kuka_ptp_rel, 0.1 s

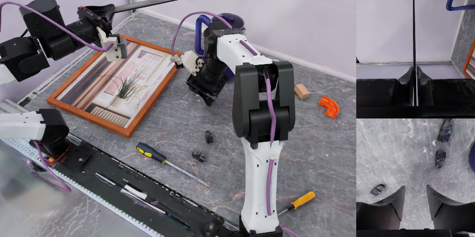R joints 37 124 105 -56 -10 -52, 364 -21 74, 10 30 -95, 99 0 10, 43. L joints -27 34 38 -5 -11 90, 274 241 343, 96 -28 -1, -1 0 -100, 5. Camera -205 -227 716, 54 31 -78, 50 -87 0

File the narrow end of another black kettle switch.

R: PTP_REL {A1 0.32, A2 -1.53, A3 -2.31, A4 0.39, A5 0.01, A6 0.31}
R: GRIP(44.3)
L: GRIP(0.0)
